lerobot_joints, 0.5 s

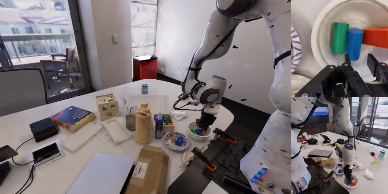R joints -19 36 0 -143 87 180 92, 307 -192 71, 3 1 -100, -34 -94 -2, 34. Camera 50 533 655, 65 -60 -47, -67 -74 2
{"j1.pos": -19.2, "j2.pos": 36.1, "j3.pos": 0.3, "j4.pos": -142.6, "j5.pos": 87.4, "j6.pos": 179.8, "j7.pos": 92.4, "grip.pos": 39}

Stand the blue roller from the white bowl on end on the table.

{"j1.pos": -19.8, "j2.pos": 38.3, "j3.pos": 0.8, "j4.pos": -139.6, "j5.pos": 94.1, "j6.pos": 181.1, "j7.pos": 86.9, "grip.pos": 39}
